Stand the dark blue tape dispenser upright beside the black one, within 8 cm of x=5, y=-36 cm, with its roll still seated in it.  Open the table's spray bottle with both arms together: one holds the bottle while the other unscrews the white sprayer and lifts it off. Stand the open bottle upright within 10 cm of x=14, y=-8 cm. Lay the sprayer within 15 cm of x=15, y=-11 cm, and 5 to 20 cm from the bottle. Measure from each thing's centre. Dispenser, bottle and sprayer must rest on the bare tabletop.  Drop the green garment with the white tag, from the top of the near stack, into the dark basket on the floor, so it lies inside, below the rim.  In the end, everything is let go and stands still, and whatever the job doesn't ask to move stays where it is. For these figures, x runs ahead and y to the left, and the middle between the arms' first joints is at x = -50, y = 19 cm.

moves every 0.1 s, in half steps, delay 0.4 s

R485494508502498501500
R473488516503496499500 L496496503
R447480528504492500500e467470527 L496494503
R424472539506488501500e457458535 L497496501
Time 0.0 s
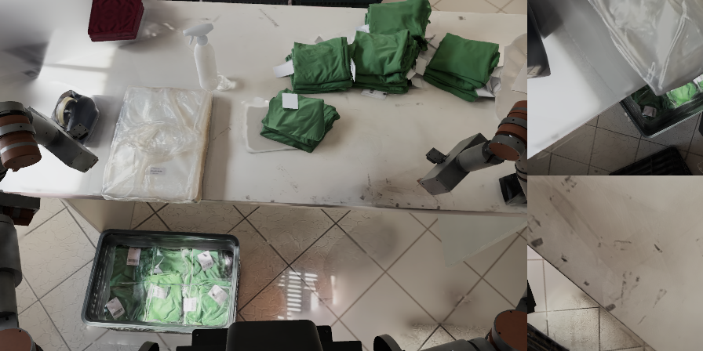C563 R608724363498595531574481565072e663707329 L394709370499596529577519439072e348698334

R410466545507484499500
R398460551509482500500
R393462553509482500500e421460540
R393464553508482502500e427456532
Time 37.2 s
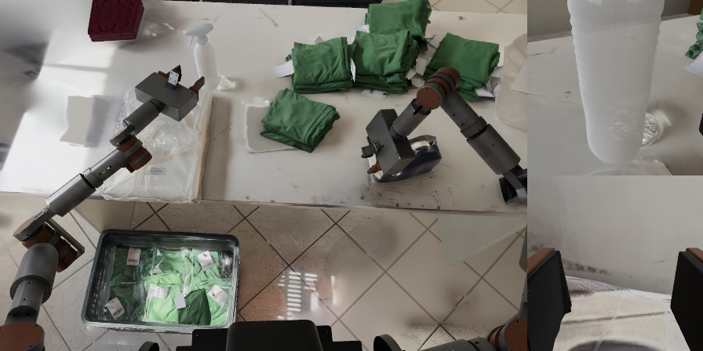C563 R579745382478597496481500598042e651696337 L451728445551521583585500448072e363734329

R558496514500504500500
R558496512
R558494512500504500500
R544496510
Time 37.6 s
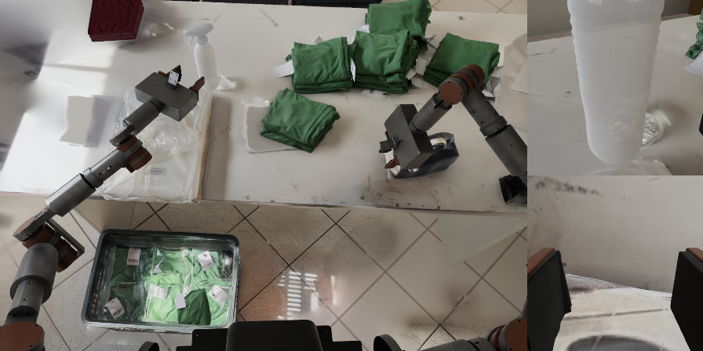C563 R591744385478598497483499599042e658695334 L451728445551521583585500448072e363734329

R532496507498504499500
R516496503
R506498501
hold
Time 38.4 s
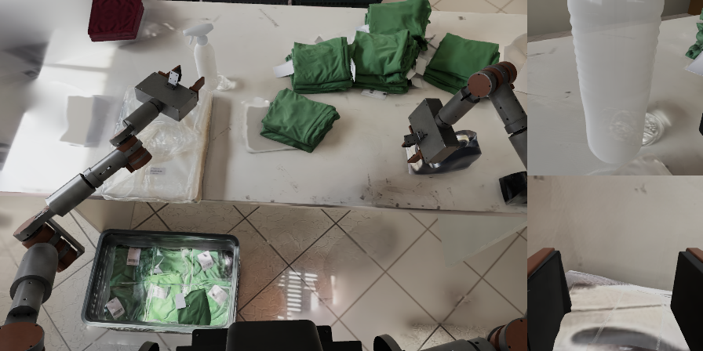C563 R604744388478598497485500599042e663693330 L451728445551521583585500448072e364734330

R493424501502526505500 L529508545
R504410500502536505500 L531508546
R513404500501544507500 L529512547
R514428502502536505510 L524508538
R513450500502528501510 L520504532
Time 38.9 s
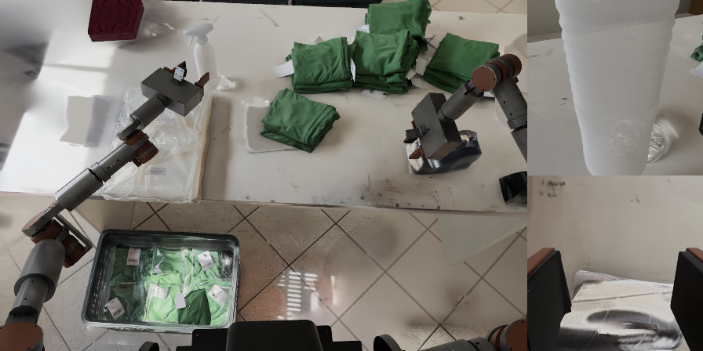C563 R603735387478597498494501600042e662690331 L455730452551521583585500448072e369732332

R515458496499536497500 L512502517
R520456496497544496500 L505498503
R527452495495550496500 L500500500500500500460
R530450492496556494500 L500500500500500500460
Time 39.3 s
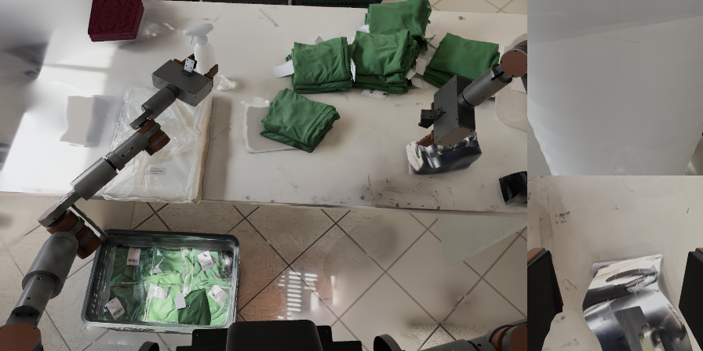C563 R605718387475597505525501597051e664683329 L461732461551521583585500448072e378729337

R531448490496558494500 L500500500500500500460
R530448492498556495500e493476501 L500500500500500500460
R529452494498552495500 L500500500500500500460
R526456492497548496500
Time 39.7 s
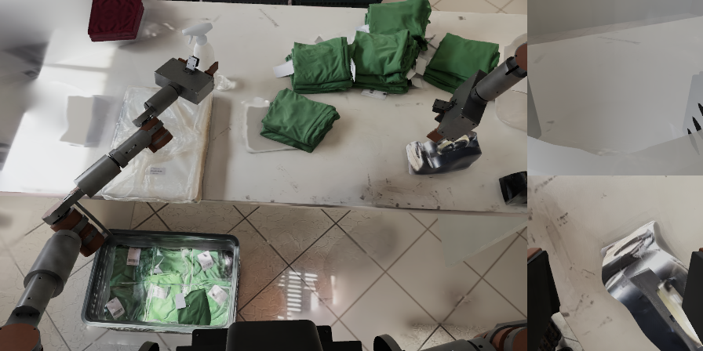C563 R611708386482598510561503579051e665678328 L462732462551522583585500448057e380728338

R518468495497534496500
R512478497499522497500
R505488498500512500500
R500496500e503488495
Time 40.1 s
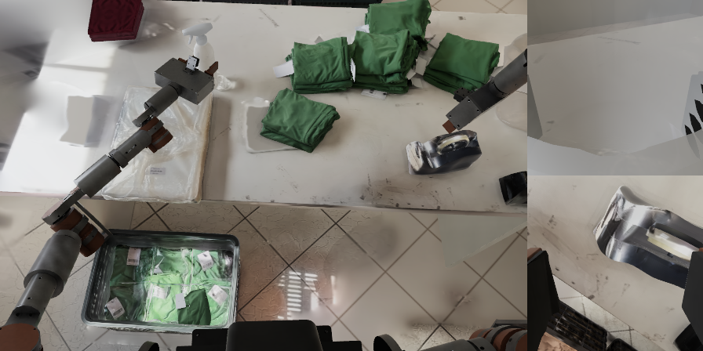C563 R618698384492599513588501548051e664673328 L462732462551522583585500448057e380728338

Re503490495
hold
hold
hold
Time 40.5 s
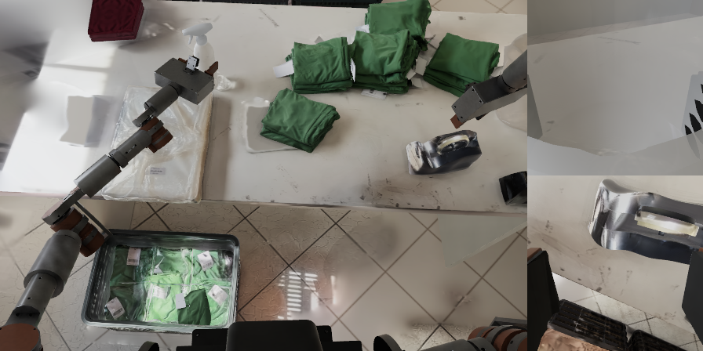C563 R620695383494599513592501538051e663671328 L462732462551522583585500448057e380728338

hold
hold
R497498501498508499500 L504484497
R497498501498518499500 L505468494
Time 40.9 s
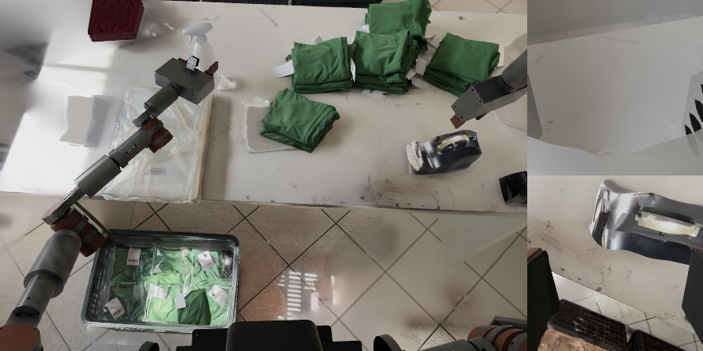C563 R620695383494599513592500539051e663670328 L462732462551522583585500448057e380728338

R495496502498530499500 L511438490502502501490
R494494504498540499500 L516416485
R492492503497542501500e490480502 L528408478500504500490
R492492503497544501500e489478499 L539406470
R492490503498544499500 L565426458502506501490
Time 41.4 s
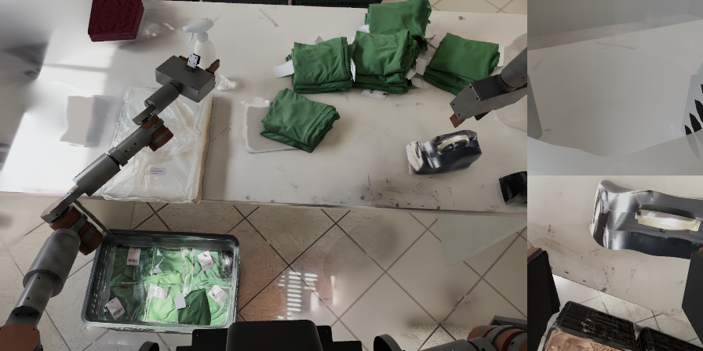C563 R619695384496599512597501525051e662669328 L463726461551522583585500448057e380724339

R492492503498544499500 L586454446502510501490
R492494503497544501500 L600478439500510500490e555522500
R492494503497544501500 L606494435501510498490e569536495
R492494503498544499500 L612498432499510497490
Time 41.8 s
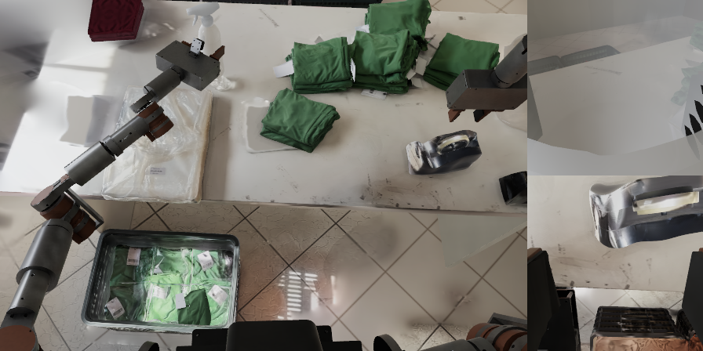C563 R618693384499599511600501495051e659666329 L470709456553522582584500446057e380717342

R492492503498544499500e485476499 L609502435500510500490
R492492503499544502500e488474497 L609500435500510500490
R492490503498544504500 L610500433498510499490
R492492503498544504500 L610500433500510500490e584522482
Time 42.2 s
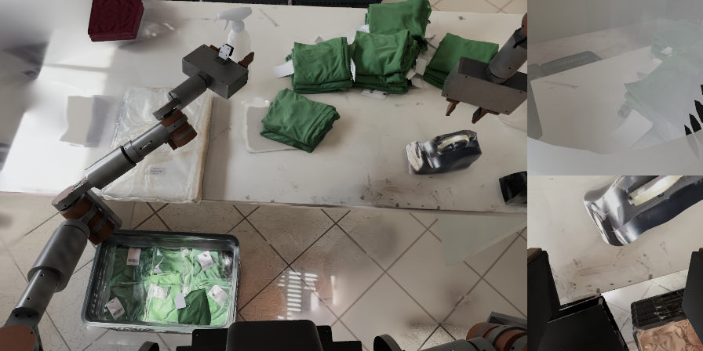C563 R616692385503600508590500457051e655663331 L494704441559522578580500439057e393719342

R492494503498544504500 L610500433500508500490e588520478
R492492503498544504500 L612500432499508497490
R492494503498544504500 L610498433501510498490
R492494503498544504500e490480497 L610500433500510500490
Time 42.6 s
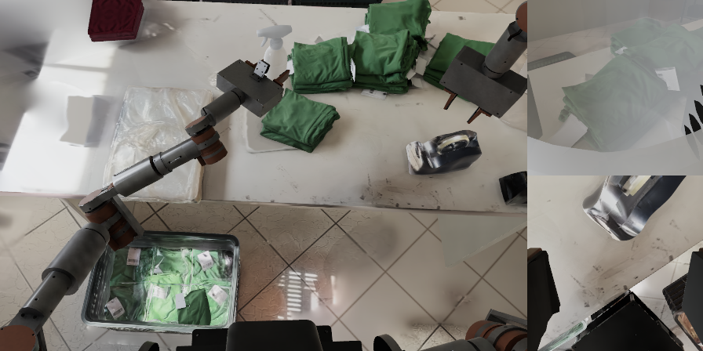C563 R615691386504600505569501428051e652660332 L518703426565521573575501433057e408722340

R492492503497544505500e491478496 L609502435500510500490
R495492502496544503500 L606504435500510500490
R492494503498542504500 L602504436500508500490
R492496503499532502500 L582526448500506500490
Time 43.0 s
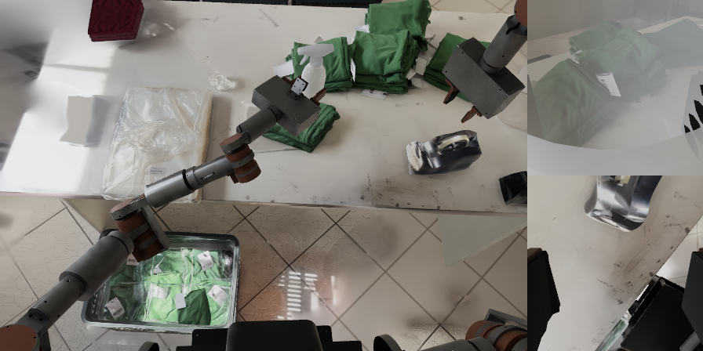C563 R613690386502600502540501409051e649659333 L540704413569521569571500429057e425723335

R495496502499522502500 L557548463498506499490e530510479
R497498501499512502500 L530566479e510524485
Re503484490 L511578492
Re503482488 L504580497
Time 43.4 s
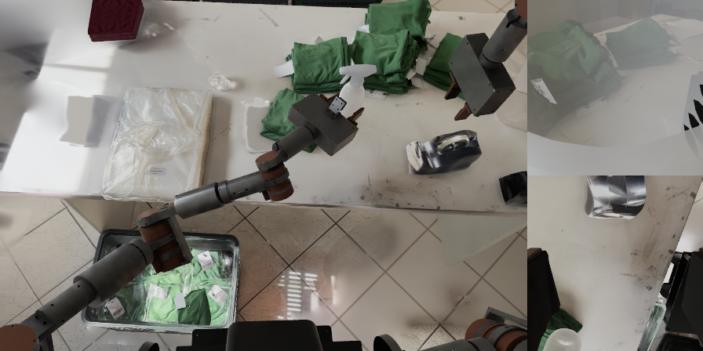C563 R612688387500600500513500401051e648657333 L560705401573520565566501425057e438722330

R505500498 L500574500
L500556500
L500538500
L501528498
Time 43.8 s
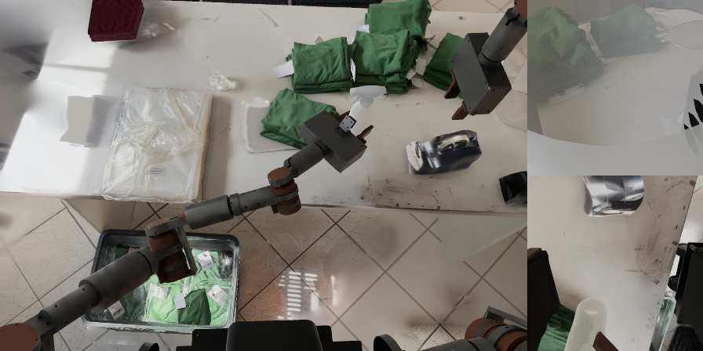C563 R612688387500600500506500400051e647655332 L565721397574521564565500424057e441729325

L500526500
Re501488494 L500516500e495502502
Re501488494 L500506500e495496506
hold
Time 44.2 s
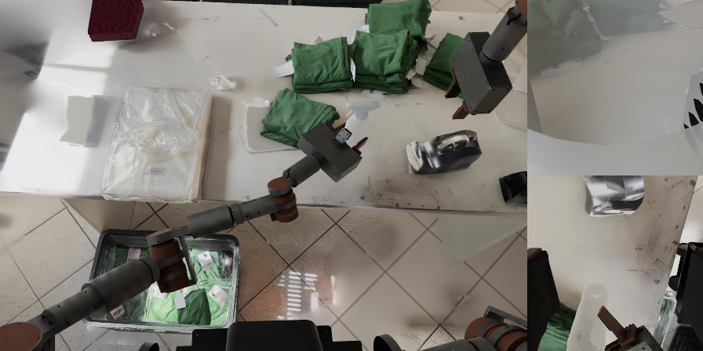C563 R611688387499600500505500400051e647654332 L565731397574522564565500424057e441734322

hold
hold
R485500504
R471500506
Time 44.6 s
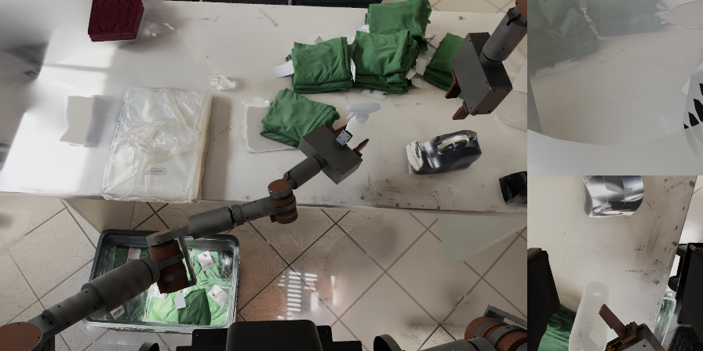C563 R611687387499600500506500400051e647653331 L566732397575521563565500424057e441734322

R448502511
R429504515
R408504516
R394504518
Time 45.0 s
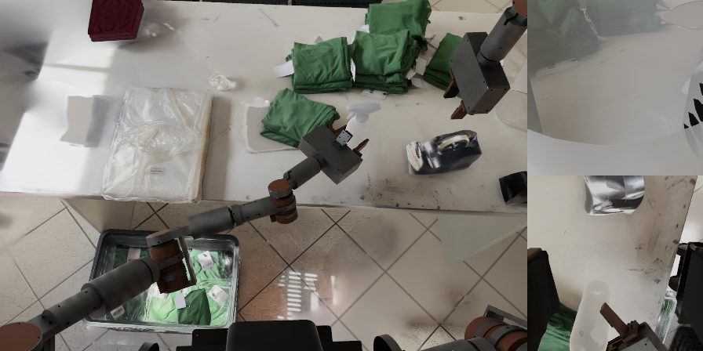C563 R609687387500600500505500400051e644653332 L566732397575521563565500424057e441734322

R389504520
R386504521
R401504517
R416504513
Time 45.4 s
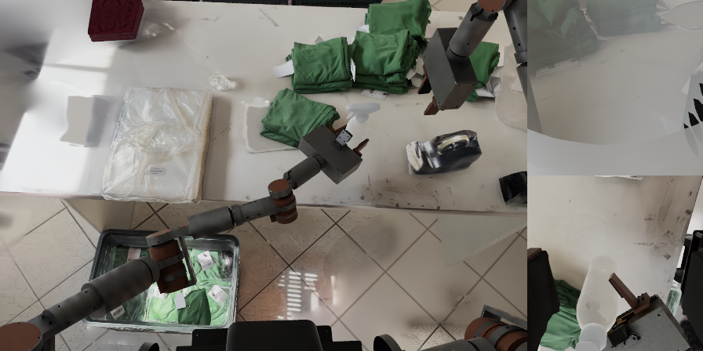C563 R593688390499600500505500400051e633651336 L566732397575521563565500424057e441734322

R439502511
R459500507
R479500503
R496498500
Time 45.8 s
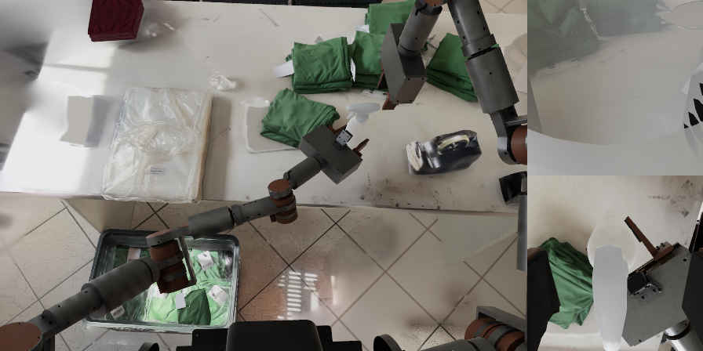C563 R569689395499600500504500400051e611649339 L566732397575521563565500424057e441734322

hold
hold
hold
R502514501500498500500
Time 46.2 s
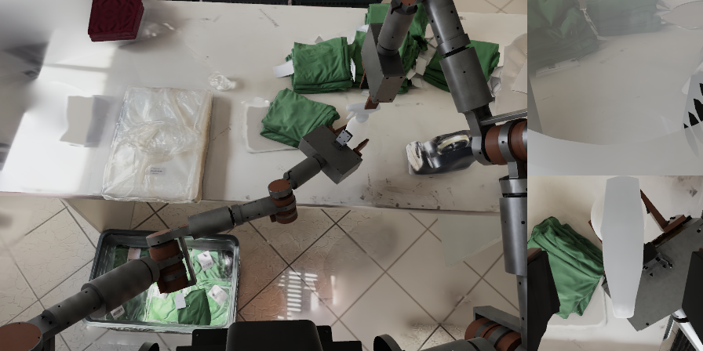C563 R563690396500600499505499400051e603649338 L566732397575521563565500424057e441734322

R504530497500496500500
R504542497
R503548499
R501544498
R503538499
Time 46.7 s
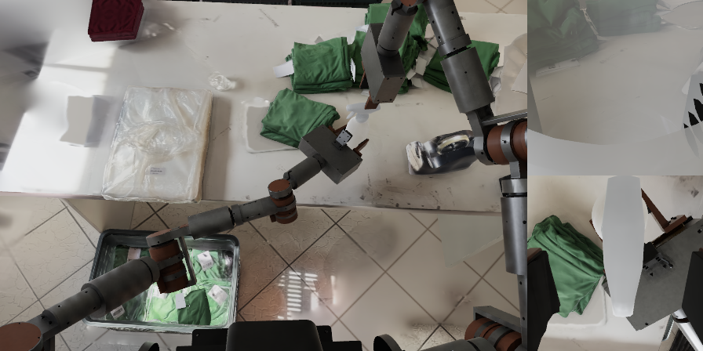C563 R563692395499600500507500400051e605651339 L566732397575521563565500424057e441734322

R502522501
R502506501
R500500500500500500460
R500500500500500500460
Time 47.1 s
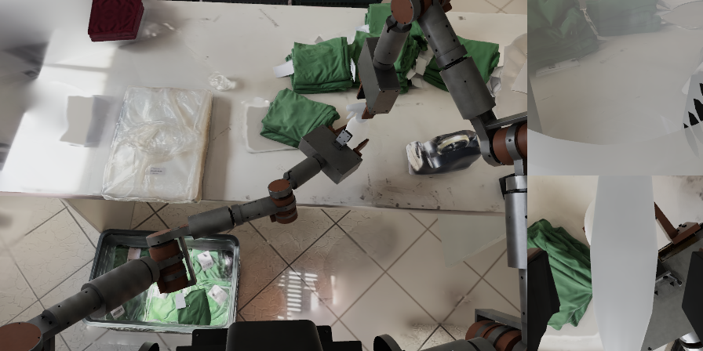C563 R564700395499600500507500400051e610656341 L566732397575521563565500424057e441734322

R500500500500500500468
R500500500500500500479
R500500500500500500479
R500500500500500500479
